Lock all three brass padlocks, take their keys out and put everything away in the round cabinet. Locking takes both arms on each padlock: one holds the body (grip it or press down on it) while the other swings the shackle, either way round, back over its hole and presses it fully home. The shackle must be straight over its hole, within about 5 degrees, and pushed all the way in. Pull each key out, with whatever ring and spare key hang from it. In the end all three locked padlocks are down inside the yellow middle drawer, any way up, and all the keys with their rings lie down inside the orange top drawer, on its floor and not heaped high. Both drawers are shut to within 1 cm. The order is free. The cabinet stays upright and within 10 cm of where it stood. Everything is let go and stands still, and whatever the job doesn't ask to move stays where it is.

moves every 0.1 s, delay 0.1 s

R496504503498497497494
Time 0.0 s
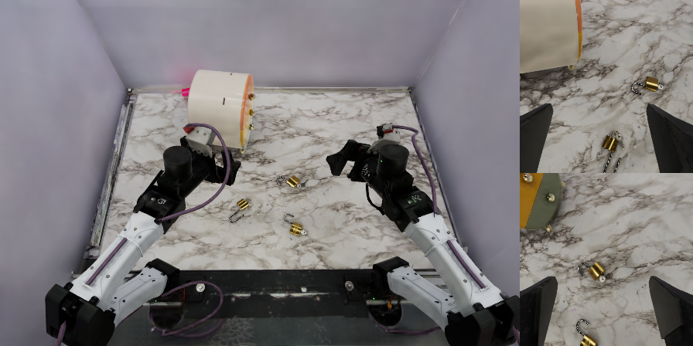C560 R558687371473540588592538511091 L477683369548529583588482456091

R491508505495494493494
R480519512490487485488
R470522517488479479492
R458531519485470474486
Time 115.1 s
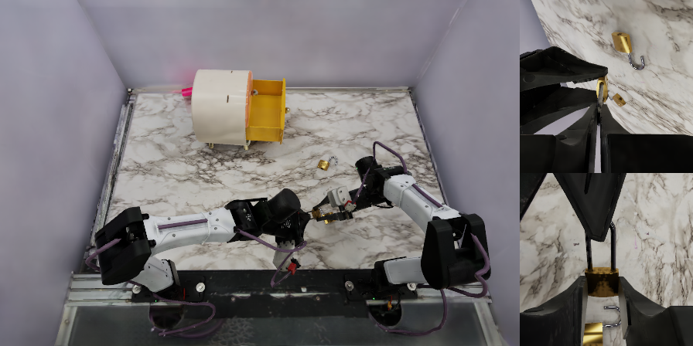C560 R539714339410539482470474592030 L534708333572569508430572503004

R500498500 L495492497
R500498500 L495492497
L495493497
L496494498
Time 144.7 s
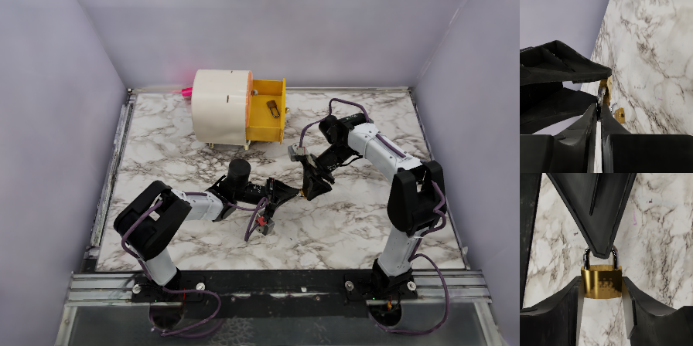C560 R532711355433565463478530593037 L528708352598516486480592466005

R504502499502497497490 L497505497495500503496
R504503500502497497490 L497506497496500502496
R505503500502497497490 L497506497496500502496
R505503501502497498490 L498506498496500502496
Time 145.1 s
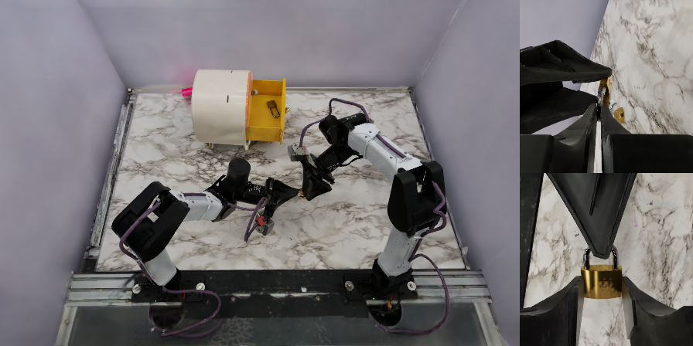C560 R532710354433564463478529593037 L528708352598517486479592466005

R505503501502498498490 L498506497496500502496
R504503501502498498490 L498506498496500502496
R503503501502498498523 L498506498497500502496
R504503501502498498523 L498506498497501502496
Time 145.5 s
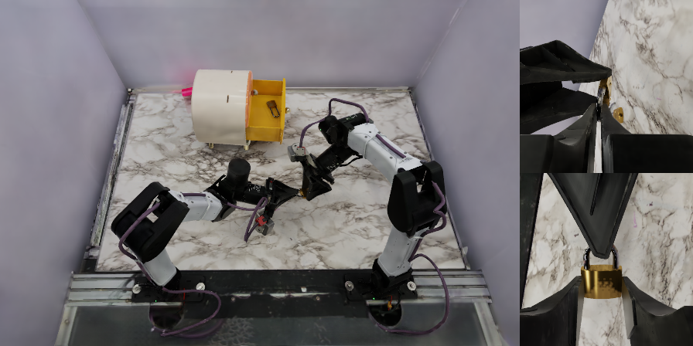C560 R532710354433564463476529593037 L528708352598517486479591465005

R504503501502499497522 L499506498
R498497498 L499508501498499502496
R495495496496502503500 L499509502498498502496
R494494496496502503500 L500509502498498502496
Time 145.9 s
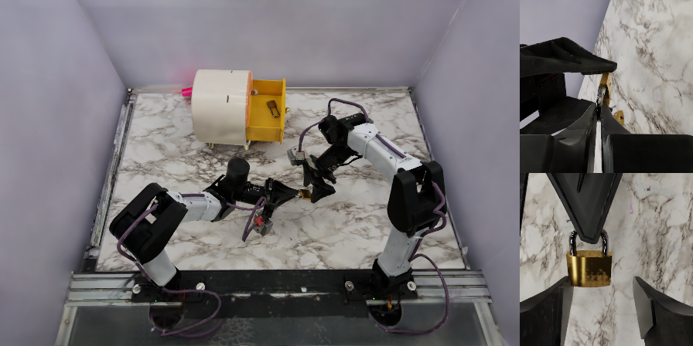C560 R534713356438570465474525594059 L527707350597516484479591465005

R494495496496502503500 L500509502498498502496
R494495496496502503500 L500507503
R495495497496502503500 L500507503
R499492499497502503500 L499506503
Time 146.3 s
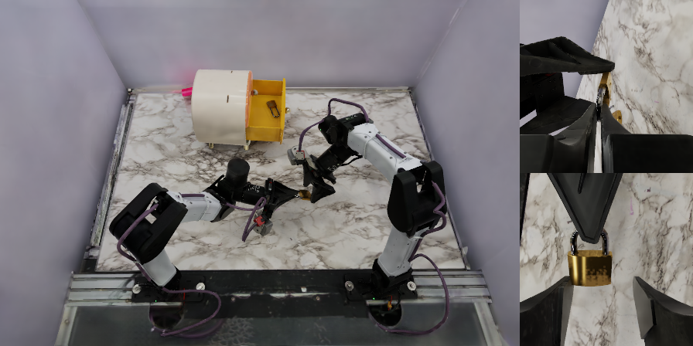C560 R534712355437569464475525593059 L527707350597516484479591464005

R503490501498501502500 L498505502
R514488509498502499500 L490501501
R524486516499504497500 L483497500
R538495525499510491500 L478488505499498501496
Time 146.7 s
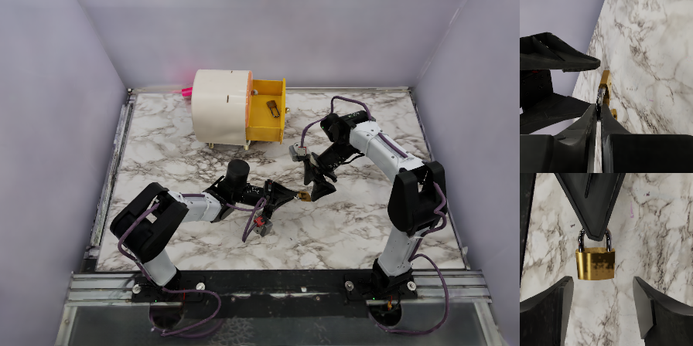C560 R535709357435568465477526594059 L526710350597518485477590462005

R550506529498515485500 L477475509499497500496
R561520533496522476500 L490460522497494499496
R569528538495529470500 L503453533493491500496
R571532538494536466500 L517443547488486500496
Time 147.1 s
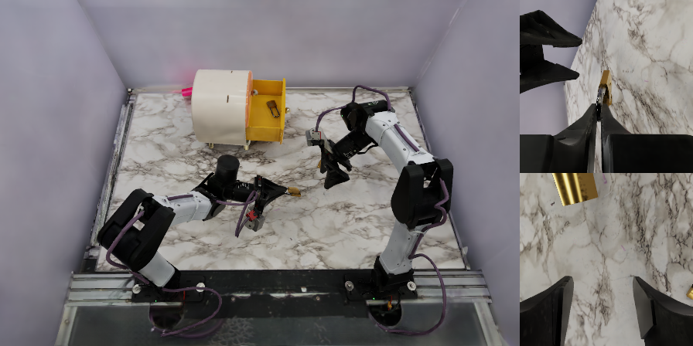C560 R548709367437574476497529596059 L520706354598520491478587456005

R570532540495540463500 L522437557484481501496
R563529539496544463500 L521438561478476502496
R557527538498547464500 L519444561473472502496
R546524536500551466500 L514449560468468501496
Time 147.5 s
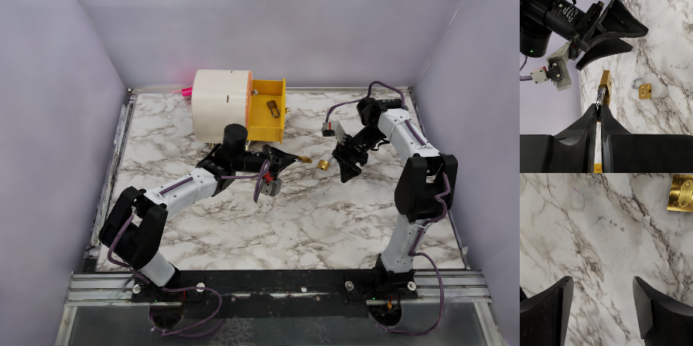C560 R566717376455589490541531586059 L526685372598518505488582443005

R539521536502554468500 L510449557466465500496
R527519535505557471500 L505450554465461497496
R517519535508558473500 L500450551464457495496
R503517536512559477500 L491462548465453493496
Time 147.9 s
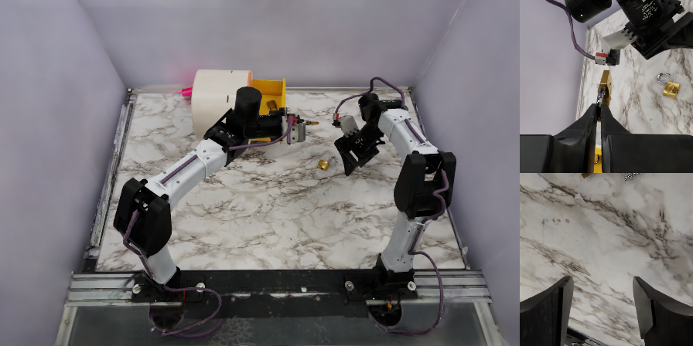C560 R575722384479598505583515554059 L530668390593521530511562422005

R490516535515559481500 L485472547465450492496
R478516534519559486500 L476490545468447491496
R472514535523559489500 L470503545471445491496
R472510533524553493500 L462520543476443494496
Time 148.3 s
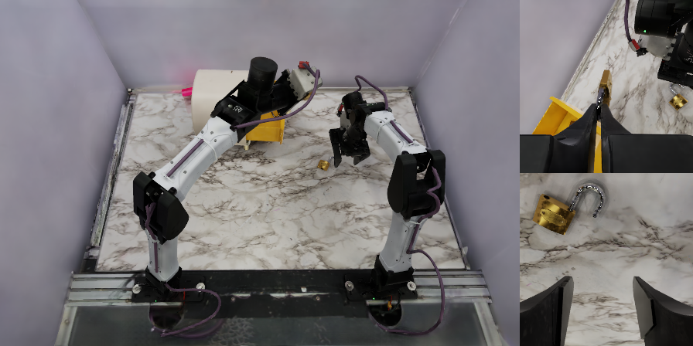C560 R569725391500598520600499506059 L528659405574530561551535421005

R475507532524546496500 L458530543480441496496
R487505526519535496500 L458533536487446499496
R497504521515525496500 L459532530492451501496
R505504517510516495500 L466520518497463502496
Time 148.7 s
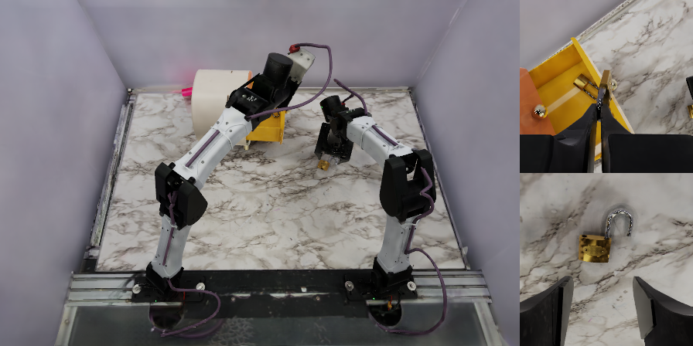C560 R558726396510594533595501469059 L518672417536546581585520451005

R508504513508510494500 L475504512502473501496
R508504510506506493500 L485488506505483499496
R508504509505504493500 L493478504507489498496
R508505508504503493500 L498476503508493498496
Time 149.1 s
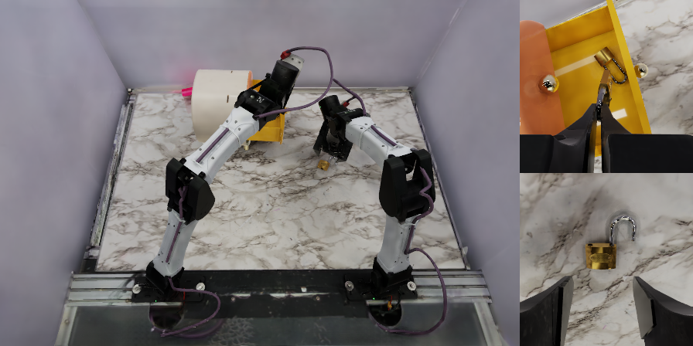C560 R558726397513593535592503460059 L510681420513553584593522471005

R507505508504502493500 L500478503507496498496
R507504506504502494500 L502482502506497499496
R505503504503501495500 L502482502506497498496
R504500503502501496500 L502483502506498498496
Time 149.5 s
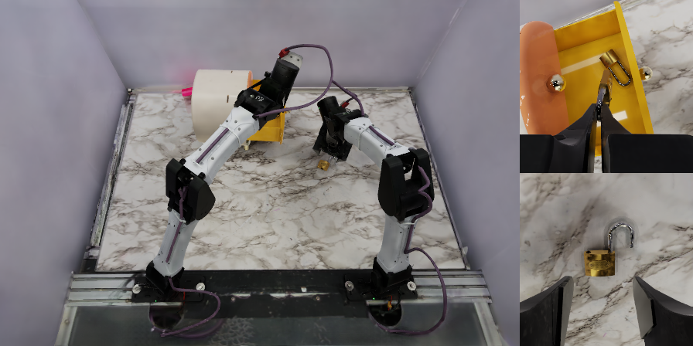C560 R559728399516591537591500459059 L510679421511551585594523475005

R503498503 L502488501504498498496
R502498502 L501491502503499499496
R500498501 L500492502503499499496
R499498501 L500494502
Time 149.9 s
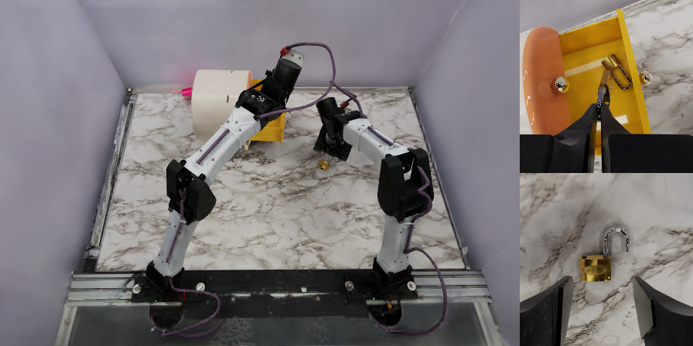C560 R560728399520590538591498458059 L510676421509548587595523477005

L501498501
hold
R499498501
R499498501
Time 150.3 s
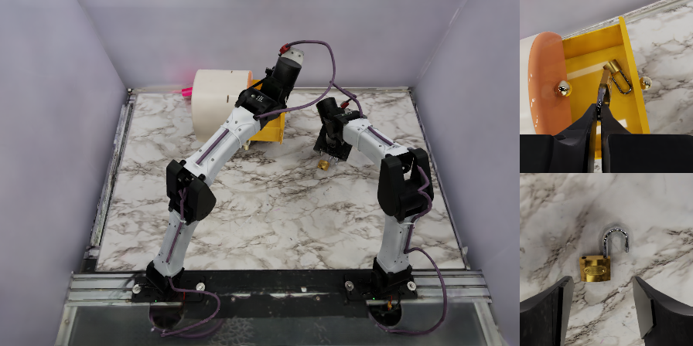C560 R560728399520590538591498458059 L510675421509546588595522478005

R499498501
hold
hold
hold
hold
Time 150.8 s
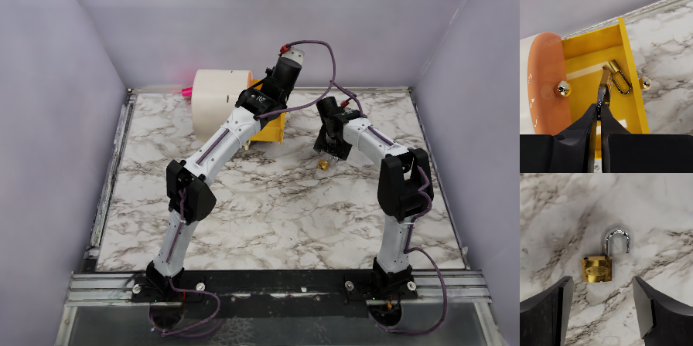C560 R560727400520590539591498458059 L510675421509546588595522478005

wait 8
R498503499 L500502504
R496507498 L500505508
R493514497 L500514517
R490521496 L501522527499501500496
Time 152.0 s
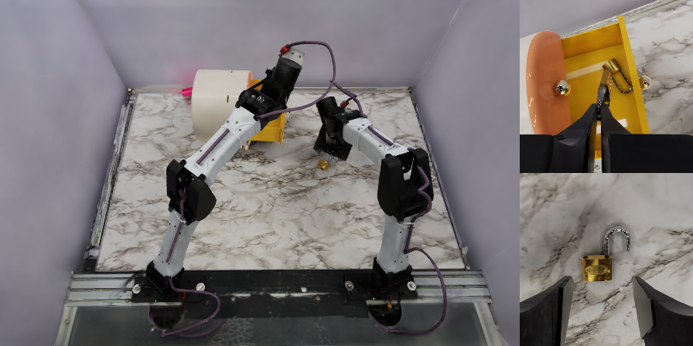C560 R560728399519590538591498458059 L511675421509546588595523478005

R491527495 L500533533
R493530495500500500500 L498539535
R497526497 L492541528
R498522499 L491539521
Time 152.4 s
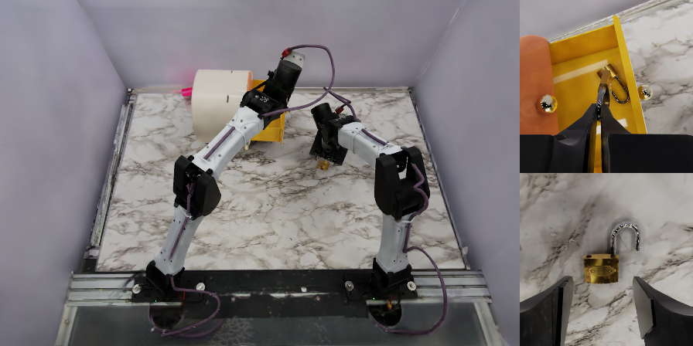C560 R557734398519591537591498459059 L512684428510548587595523477005

R498517500 L493538513
R498516500 L494526509502501498496
R498515499 L496505509505501496496
R498515498 L496490510507501494496
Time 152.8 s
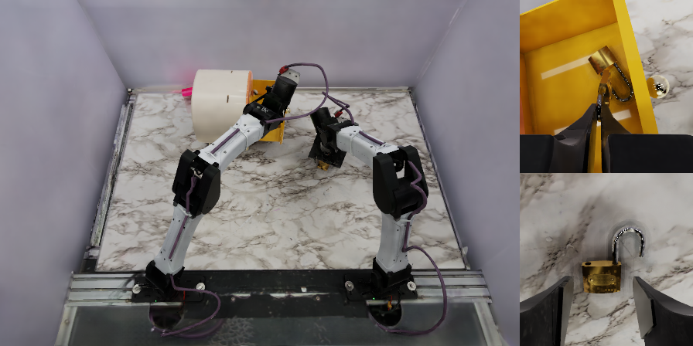C560 R557738398519591538591498459059 L510702430508553585594525475005

R499514497 L495485508506500495496
R499512497 L494485506504500496496
R499510497 L494485505503500497496
R499508497 L494486504503500497496
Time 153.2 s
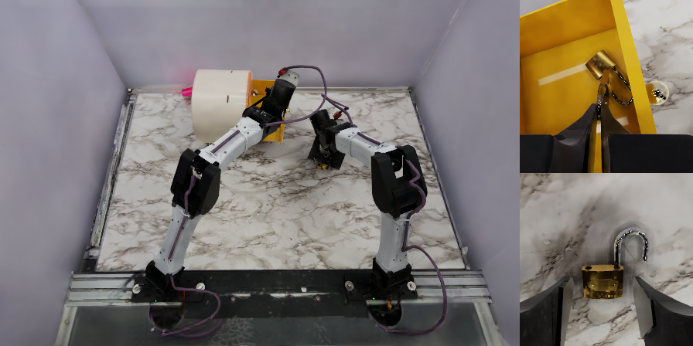C560 R557740398518591538591499459059 L510703431510550586594524476005

R500508497 L494486504502500498519
R500508497 L494486504502500498519
R500508496 L494486503502500498517
R500507497 L495489502
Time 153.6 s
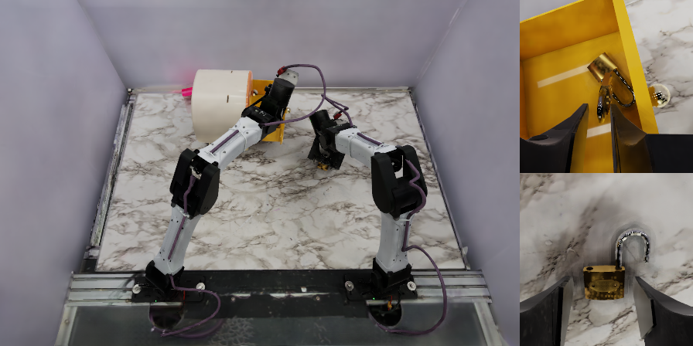C560 R557740398518590539591499459059 L510701432511548587594523476022

R500508497 L498495500
R500508497 L500503499
R500507497 L501509499
R501507497 L501504498
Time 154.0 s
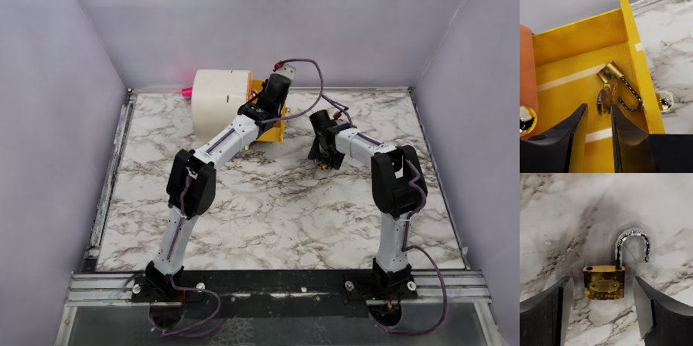C560 R557740398518590539591499459059 L509697432511545588595521477023

R500508496 L501499497
R500507497499500500460 L502487492
R501508497499500500460 L503476487
R501508496499500500460 L505467477
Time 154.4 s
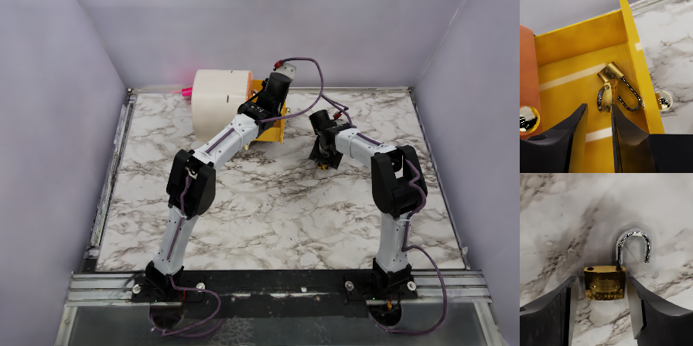C560 R556740398518590539591500459042 L509695432512546588595521477023

R501508495498500500465 L505462469
R501502495498500500464 L507464464
R501497495498500500464 L508468464
R501484495 L505481473
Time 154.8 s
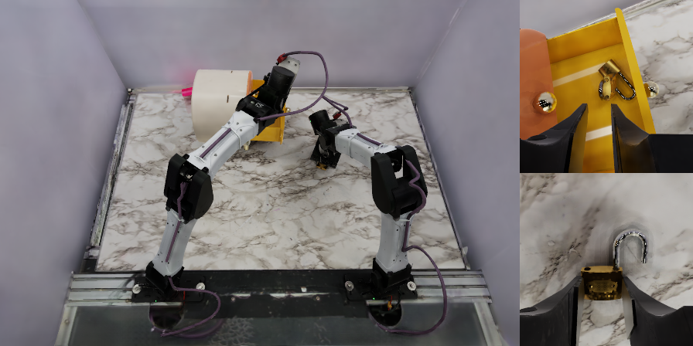C560 R556740398518590540591500459037 L510685426513546588594522475023

R501470495 L501494482498497501500
R501458487495495503490 L499504489497496501500
R499445484493489506490 L498507493497496501500
R496440472491477512490 L499504492497498502500
